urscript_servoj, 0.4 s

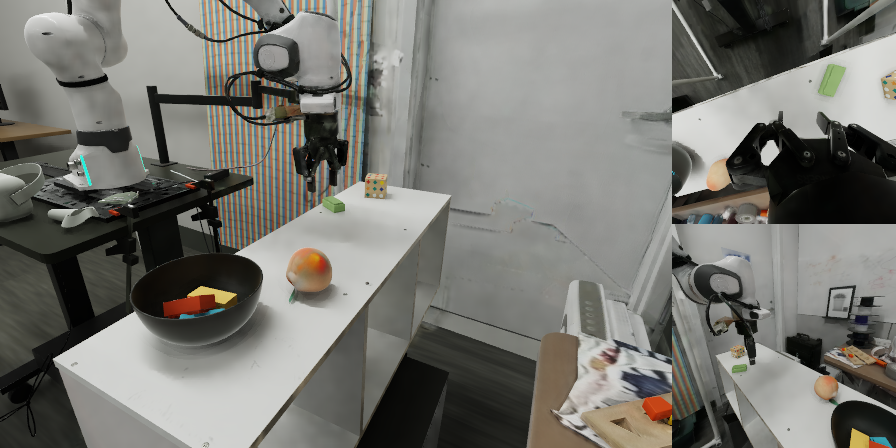R joints 29 27 -12 -122 10 148 26, 550 174 91, 0 2 -100, 29 96 2, 62. Camera 1001 -511 339, -48 79 -39, 86 52 1
servoj([0.5055, 0.4630, -0.2040, -2.1223, 0.1782, 2.5826, 0.4583])
rq_move(75)

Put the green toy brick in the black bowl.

servoj([0.6792, 0.5257, -0.2225, -2.0795, 0.1696, 2.5883, 0.8306])
